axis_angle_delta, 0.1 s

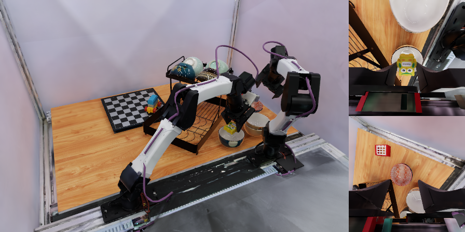R 238 -450 171, 49 -45 -74, -86 -40 -33, 86. L 142 -211 99, 10 -40 -91, -97 -25 0, 55. Camera -548 381 775, 74 -33 -58, -40 -92 0

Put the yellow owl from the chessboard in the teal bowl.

right position: 0.0 0.0 0.0; gripper: 8.7
left position: -0.2 0.4 -2.6; rotation: 0.50 -0.66 0.56 0.9; gripper: 4.4
